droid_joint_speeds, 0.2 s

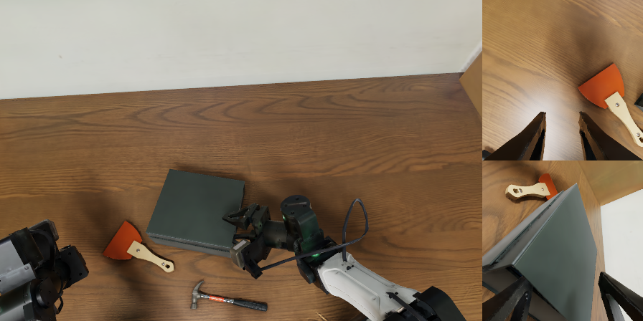R joints 26 79 24 25 -40 -84, 255 -6 125, 31 87 -39, 56 17 81, 60. L joints 24 48 43 -54 1 0, 197 341 156, 45 21 -87, 42 -91 0, 28. Camera 42 -17 870, 46 -3 -89, -7 -100 0

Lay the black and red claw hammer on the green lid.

[-0.22, -0.38, -0.02, -0.48, -0.17, -0.14, 0.34, 0.00, 0.00, 0.00, 0.00, 0.00, 0.00, 0.70]
